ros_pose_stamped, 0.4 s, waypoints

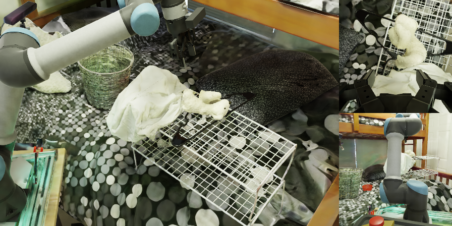R 665 262 557, 25 -7 -96, -45 -89 -5, 70. Camera 614 -713 1168, -1 75 -66, 100 1 0
pose: {position: {x: 0.6650, y: 0.2625, z: 0.5572}, orientation: {x: 0.964, y: -0.231, z: 0.133, w: 0.006}}
gripper: {position: 0.0697}

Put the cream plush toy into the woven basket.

pose: {position: {x: 0.7313, y: 0.2052, z: 0.5236}, orientation: {x: 0.969, y: -0.233, z: 0.085, w: 0.006}}
gripper: {position: 0.0699}
